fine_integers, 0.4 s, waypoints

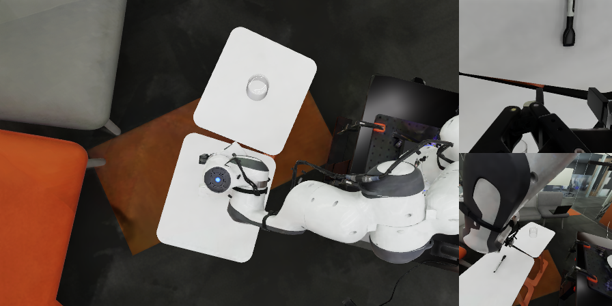R 635 108 119, 4 -24 -97, 99 13 1, 55. Camera 584 212 1453, 2 -9 -100, -97 -24 0
63535,10825,11868,19418,22087,-2289,5476

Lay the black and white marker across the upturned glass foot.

64397,16623,9450,19992,23758,-501,5482
